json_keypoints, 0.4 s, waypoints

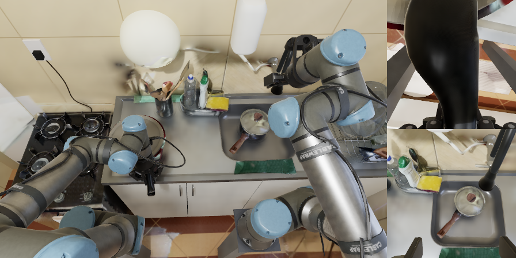R 374 -358 634, 49 2 -87, 3 -100 -1, 88. L 191 114 270, -27 -6 -96, 21 -98 0, 31. Camera -162 -42 1219, 54 -3 -84, -3 -100 1
{"right": {"points": [315.2, -361.2, 738.7, 372.7, -304.6, 634.9, 376.2, -412.1, 633.9]}, "left": {"points": [223.3, 122.0, 385.2, 196.0, 89.5, 270.1, 185.2, 139.4, 269.8]}}

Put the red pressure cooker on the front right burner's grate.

{"left": {"points": [228.3, 219.8, 385.5, 193.8, 218.0, 270.1, 199.0, 237.3, 270.0]}}
